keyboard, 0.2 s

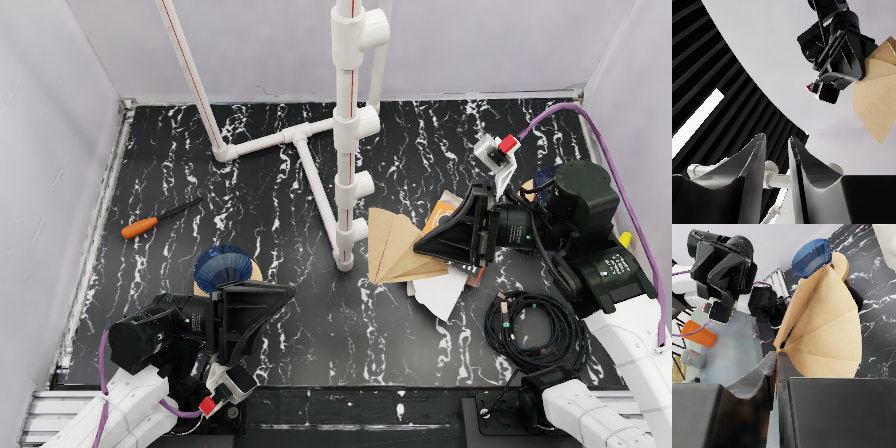R 106 616 331, -97 11 19, 22 57 79, 0. L -82 615 248, 93 -28 -22, 36 78 51, 17. Camera 976, -2 86 50, 100 2 0

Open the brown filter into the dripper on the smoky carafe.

R> d17 f3 w18 i2 e6 l5 x1
